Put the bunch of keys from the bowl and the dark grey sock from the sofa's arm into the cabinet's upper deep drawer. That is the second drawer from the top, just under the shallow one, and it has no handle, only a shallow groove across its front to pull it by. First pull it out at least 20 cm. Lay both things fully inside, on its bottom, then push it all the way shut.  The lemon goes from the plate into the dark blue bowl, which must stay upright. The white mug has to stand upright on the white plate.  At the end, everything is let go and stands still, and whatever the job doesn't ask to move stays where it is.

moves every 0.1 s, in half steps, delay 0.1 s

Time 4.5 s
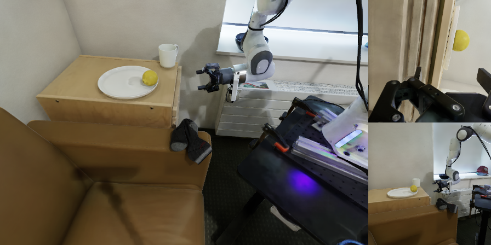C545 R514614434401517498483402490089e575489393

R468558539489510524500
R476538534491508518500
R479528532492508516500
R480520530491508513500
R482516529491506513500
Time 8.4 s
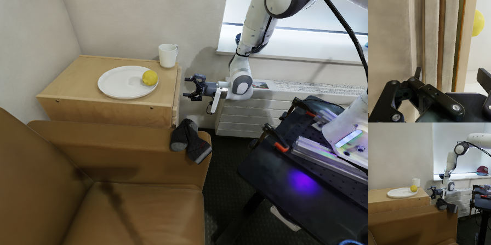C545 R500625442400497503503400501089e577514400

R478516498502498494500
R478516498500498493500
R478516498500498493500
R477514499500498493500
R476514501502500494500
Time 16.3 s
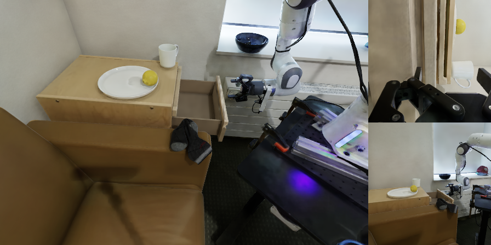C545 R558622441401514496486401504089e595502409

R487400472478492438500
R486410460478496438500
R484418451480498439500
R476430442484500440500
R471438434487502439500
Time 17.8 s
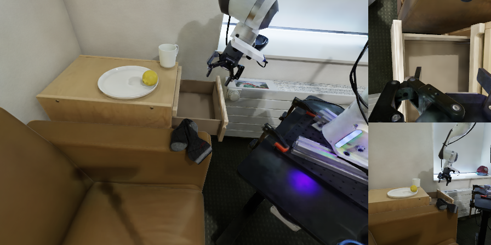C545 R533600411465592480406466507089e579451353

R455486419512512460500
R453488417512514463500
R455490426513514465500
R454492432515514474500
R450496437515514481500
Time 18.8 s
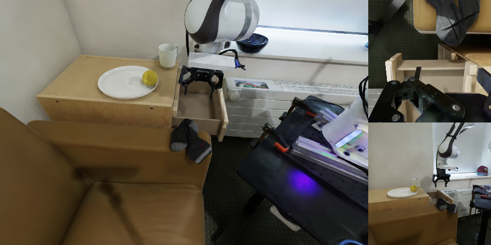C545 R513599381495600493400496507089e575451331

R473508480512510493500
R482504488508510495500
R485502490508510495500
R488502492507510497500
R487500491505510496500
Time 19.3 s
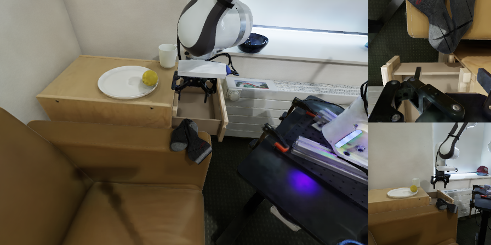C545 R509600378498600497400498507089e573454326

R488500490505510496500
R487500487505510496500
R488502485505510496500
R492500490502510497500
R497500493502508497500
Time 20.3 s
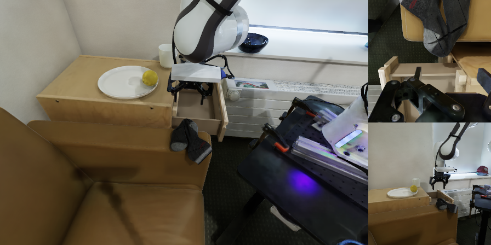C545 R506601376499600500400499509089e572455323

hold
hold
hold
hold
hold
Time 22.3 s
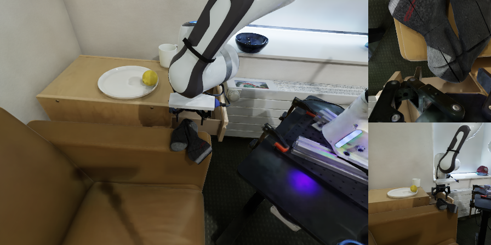C545 R508622370503600500402503517089e562468321

R484516477500498507500
R487510480500498507500
R489506481502500508500
R492504487503500507500
R493502493503500507500
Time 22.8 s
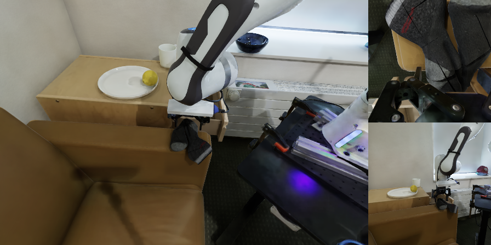C545 R507624366503600499401503516089e561469320

R493502496503502507460
R494502498503502507460
R496502500503502507460
R496502500503502507460
R498502499501500506460
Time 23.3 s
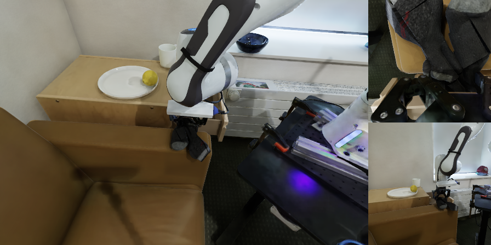C545 R506623365501600500401501517057e561469320

R502502501501500503460
R503502502499498502460
R504504500500498500460
R504504500500498500460
R504504500
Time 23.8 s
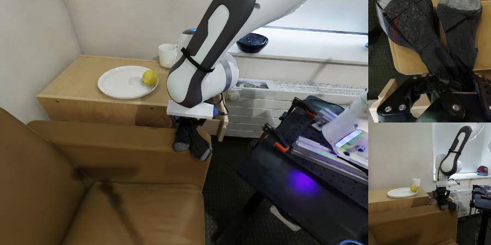C545 R506623365500600500401500517048e561469320

R504504500
R504504500
R504504500
R504490500
R504478500
R504434500
R504388500
R510352507
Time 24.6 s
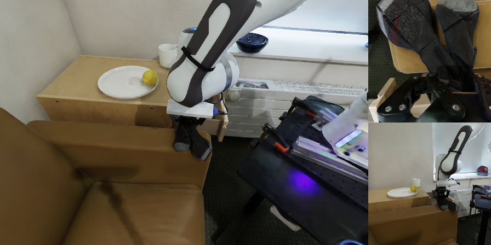C545 R505620367499600502401498516046e564466320

R519334503495502497490
R528372494491502496490
R532418487492504495490
R533460486493504493490
R529482488495502492460
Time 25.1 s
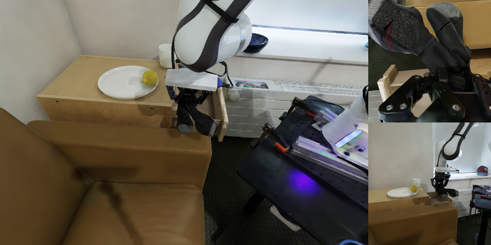C545 R504600369496600502401496516041e574455320

R524490489497502491460
R520488491495502492463
R513486494496502495464
R508486495497500498464
R504490498
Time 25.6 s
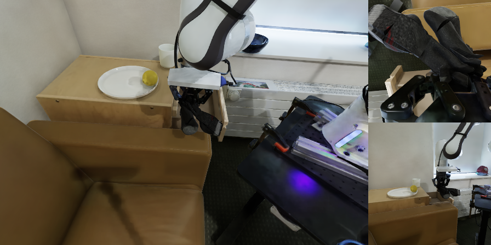C545 R507599368500600501401500516037e575453320

R502494497
hold
hold
hold
hold
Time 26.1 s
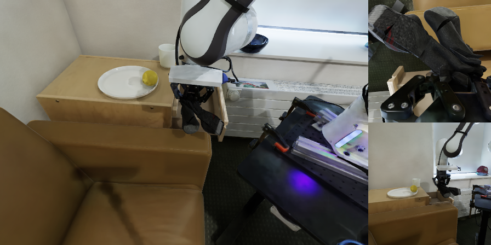C545 R507598367500600499401500516037e576452322

hold
R499504502
R499504502
R499504502
R499504502
R499502502
R499504502
R499504502
R499502502
R499502502
R499502502
R504504531502504501490
R511506560502510501490
R517506585502514501490
R517504602502514501490
R515502605501514503490
R512502603501512503490
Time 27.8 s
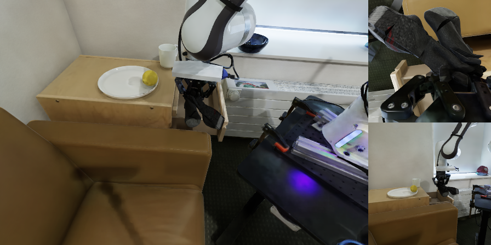C545 R512600380501600500403501524036e574453326

R508502603501512503490
R507504600499512502490
R505504599499512502490
R506506597497512501490
R506506597496512502490
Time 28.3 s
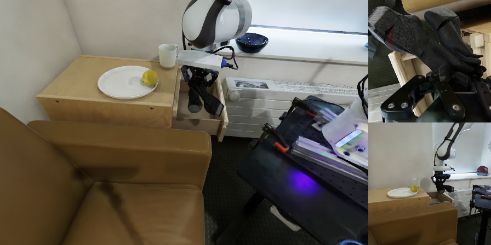C545 R516600398501600501406501533036e571455333

R506506597496512502490
R506506597498512503490
R505508599498512503490
R505508596496512502490
R504520593496514502490
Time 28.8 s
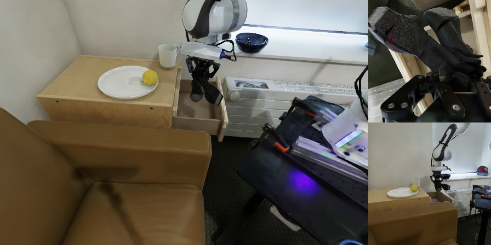C545 R521601416502600502409501542036e568459341

R502532592496514502490
R500542588498514503490
R495564573497508505490
R490580560497504505490
R487590549
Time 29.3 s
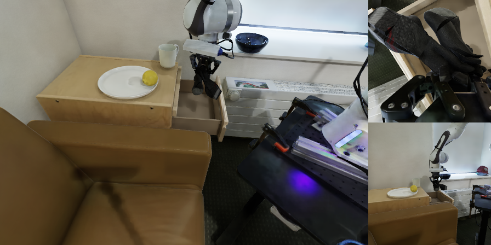C545 R524608430502600501413501550036e563466350

R484598540
R481602533
R479604529
R478606526
R480606527501498506490
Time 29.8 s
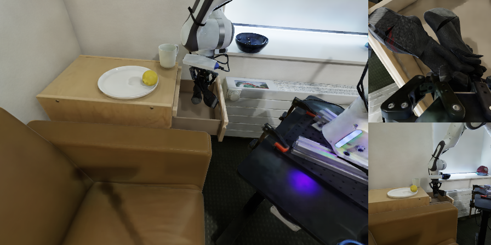C545 R525625433503600499413503550036e557479358

R480604527503498507490
R482604529503498507490
R482606529503498507490
R480604527503498507490
R479594525503498507490
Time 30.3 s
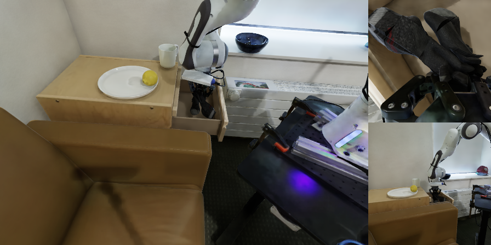C545 R525643435503600498413503550036e554492363

R480582523503498507490
R480564520503498507490
R481550519503498507490
R479532517503500507540
R480518516503500507540
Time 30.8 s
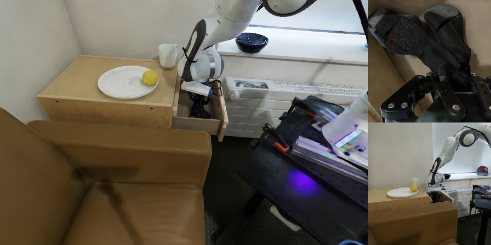C545 R525654436504600499413504549036e553501367

R483510515503500507540
R484508514502500508540
R487506513503500507535
R487508513503500507525
R491506511501500506516
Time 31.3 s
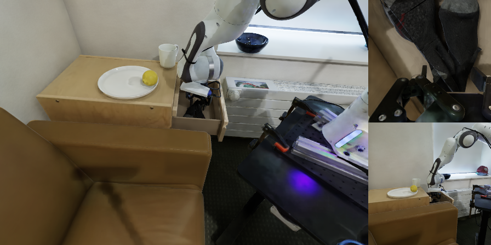C545 R524655437502600499413502549082e553503367

R494506506502500504507
R496482502
R497460501
R499414497
R503372495
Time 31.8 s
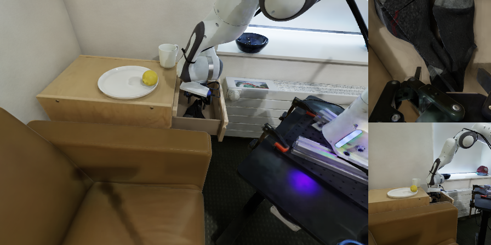C545 R522654439499600501413499550089e553501367

R512336489
R522318476495498497500
R529358466492498495500
R536362459490500493500
R539362458491500492500
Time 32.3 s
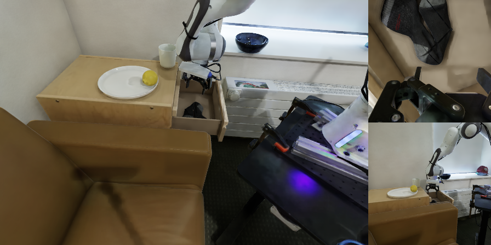C545 R519629442496600504413495549089e556486363

R539394461492502490500
R533424460491504492500
R533458460491504492500
R534478465492504490500
R532486468494504491500
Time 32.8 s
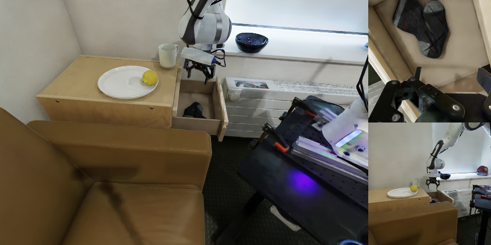C545 R520618441496600503412496547089e559476360

R528484471494504491500
R521482475494504494500
R511482483498504496500
R505488492
R502494497
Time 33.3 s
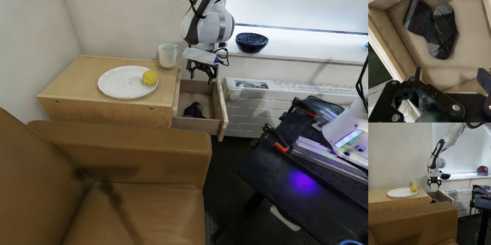C545 R523616437500600500413500549089e560474358

hold
R500504504
R498504506
R497504505
R497504505
R497504505
R497504505
R497504505
R497504505
R497504505
R497504505
R497504505
R498504506
R500504504
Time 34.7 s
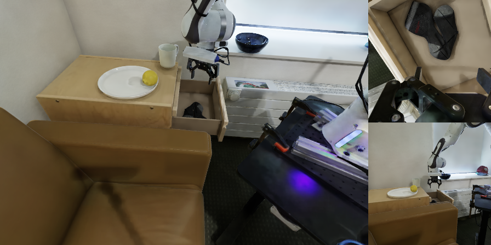C545 R524615437500600500413500549089e560473358

R500504504
hold
hold
hold
hold
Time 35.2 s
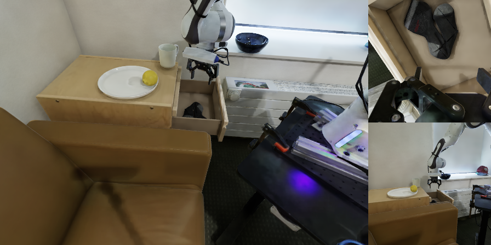C545 R524616438500600500413500549089e560473359

hold
R524476525499484497500
R550450551500468496500
R565440568499458494500
R569438566498458496500
R562442555495460497500
R558446547495460497500
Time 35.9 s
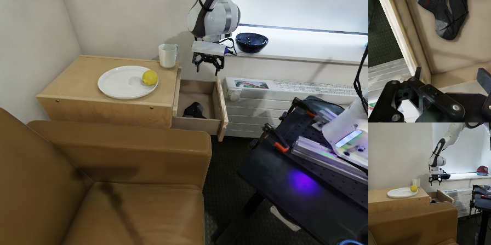C545 R534609451505600504405504532089e563471363

R556450543495458497500
R553452539495460497500
R556452543495460497500
R556452546495460497500
R554452545495460497500
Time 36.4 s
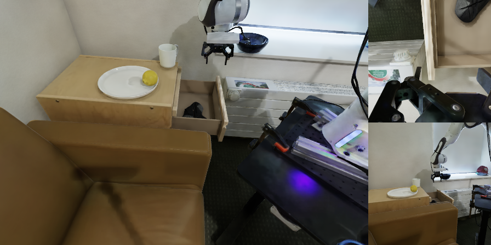C545 R545603463508599507401508510089e568468368

R556452546495460497500
R555452548495458497500
R552452545495460497500
R553452546495460497500
R553452546495460497500
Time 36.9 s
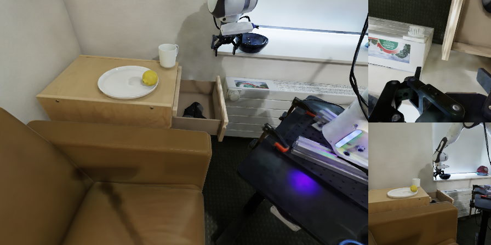C545 R557596475511599509402512487089e573466374

R552454545495460497500
R553454546495460497500
R552452548495458497500
R549454546495460497500
R548454548495458497500
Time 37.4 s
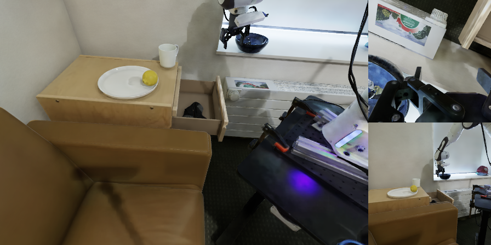C545 R569589487513598512408517466089e579464379

R548454548495458497500
R544458545495458497500
R545462548495458497500
R544464550495458497500
R544468550497458498500
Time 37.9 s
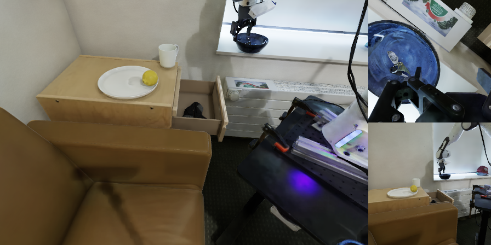C545 R581583499515598516419521446089e584464385

R545474553497458498486
R547480556497458498486
R544484557497458498489
R543490559497460498486
R537496557498462496487
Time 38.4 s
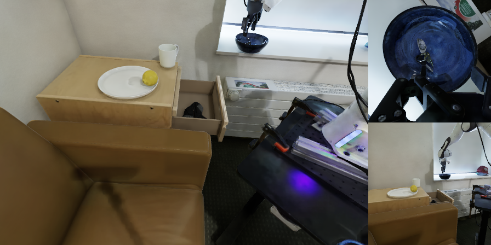C545 R593578510514597519433523429072e591465391

R530502550498466496490
R519506544498470496500
R512506536499474497500
R501506524498482499500
R499504521498484499494
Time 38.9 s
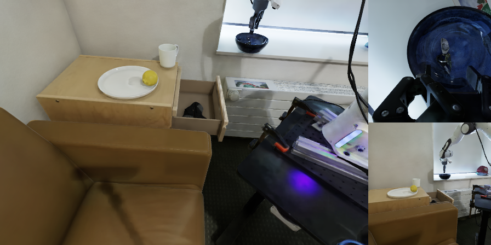C545 R600578518513597520444524420061e596467396

R497502519498484499494
R498502518498484499495
R501502517498484499500
R501502517498486499500
R501502517498486499500
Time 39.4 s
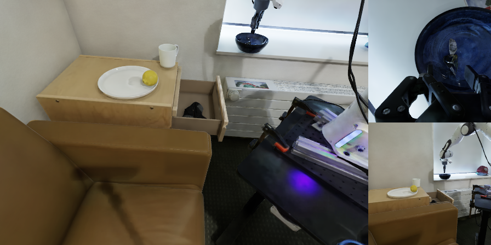C545 R602578521513597521449525418055e597469398

R499502513497486501500
R492504509497488501500
R490504505497490501500
R487502501497492501500
R486502500497492501500
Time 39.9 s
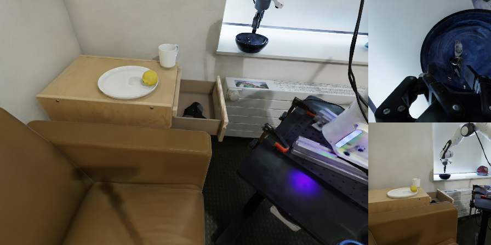C545 R604579523513597522451525416055e598470399

R487502499497492501500
R488502500
R494502501
hold
hold
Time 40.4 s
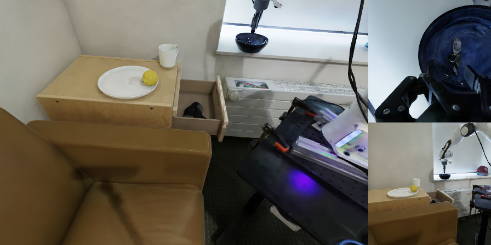C545 R602579523512597521454524415055e598470399

hold
hold
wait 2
R495530497492498505500
R492558497485494509500
R493564500485494509500
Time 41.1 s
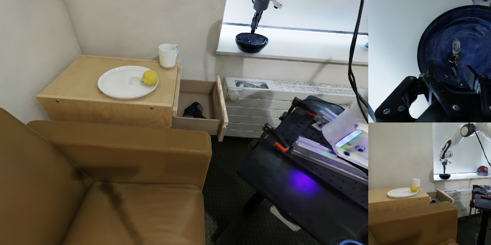C545 R601581522511598518455521413055e599472401

R494564506486494510500
R490560508485494512500
R486556510491496511500
R487552513495498508500
R487548513498500506500
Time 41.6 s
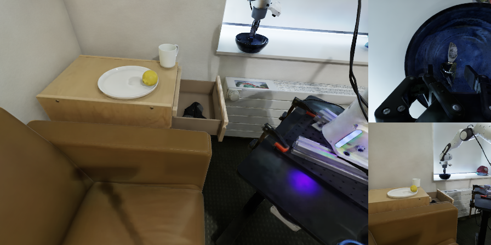C545 R602593522507599510458512410055e602479406

R488544511
R487536508
R490530508
R491522506
R492516505504502505500
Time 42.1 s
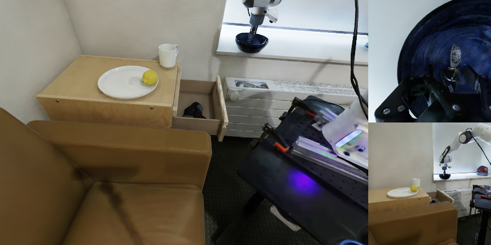C545 R602599522507599508458510410055e602483408

R491510506504502505500
R491506506504502505500
R490504508504502505460
R490502508504502505460
R490502508504502505460
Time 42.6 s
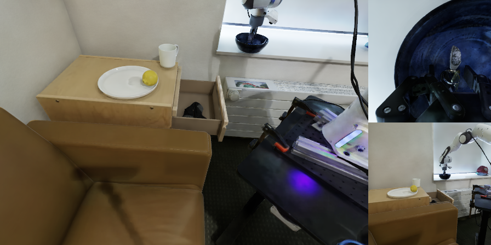C545 R602600522507599508458510410042e602484408

R490504508504502505460
R491504506504500505462
R494504506503500502462
R497492501503500502462
R499478497
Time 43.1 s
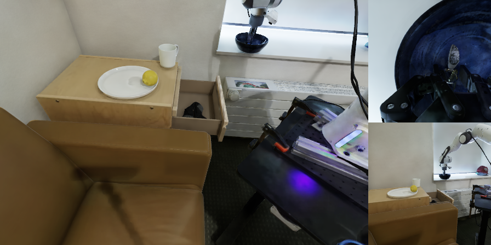C545 R601600522504599509457510410038e602484408

R499434494
R501392491
R490356479
R482338458
R470352433493500496490
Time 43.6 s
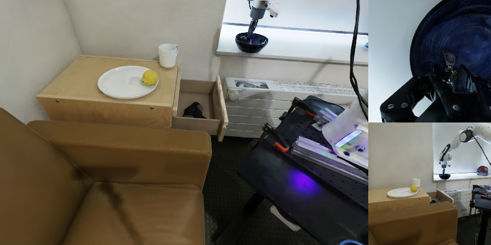C545 R598586526502599513457512411038e602478405

R464374415493500493490
R480420420491502492490
R499456432491504492490
R519480445491506492490
R528492456494506491490
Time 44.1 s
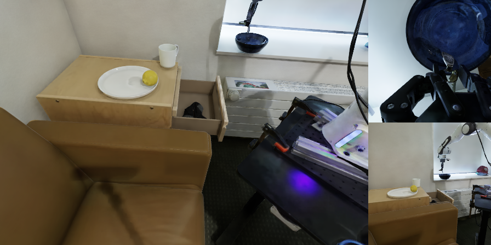C545 R590571520501599512459512409038e601467398

R529490462494506491490
R518488469494506494490
R508488477495504497490
R501490487
R499496494
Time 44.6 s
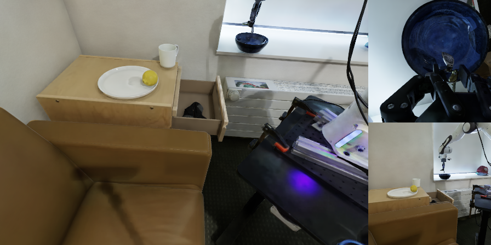C545 R593569515505599509457510410038e601465397

hold
R500504504
R501504506
R500504507
R500504507
R500504507
R500504507
R500504507
R500504507
R500504507
R500502507
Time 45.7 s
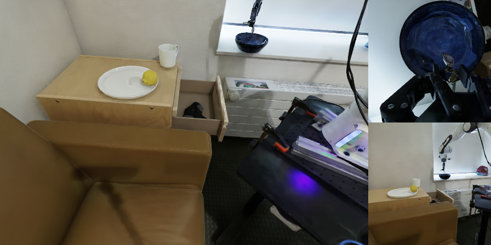C545 R593570514505600509457510410038e601464396

R500500507
R498500506
R500500504
hold
hold
